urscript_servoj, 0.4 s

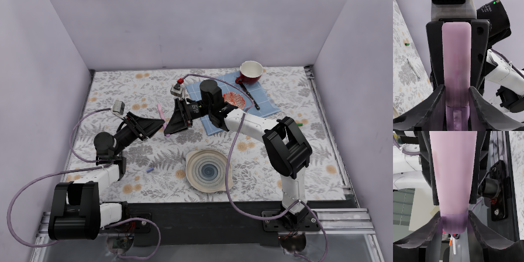R joints 40 114 81 24 -68 61, 252 128 240, -31 95 -7, 36 5 -93, 22. L joints 0 70 19 69 49 -86, 280 151 252, 62 -76 19, -36 -6 93, 22. Camera -179 13 943, 52 2 -86, -1 -100 -3
servoj([0.6936, 1.9864, 1.4151, 0.4168, -1.1860, 1.0697]) # right
rq_move(193) # right
servoj([-0.0055, 1.2258, 0.3258, 1.2011, 0.8608, -1.4927]) # left
rq_move(193) # left

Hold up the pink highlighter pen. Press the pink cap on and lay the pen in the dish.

servoj([0.6933, 1.9867, 1.4188, 0.4190, -1.1950, 1.0731]) # right
rq_move(255) # right
servoj([-0.0040, 1.2254, 0.3258, 1.2010, 0.8583, -1.4927]) # left
rq_move(157) # left
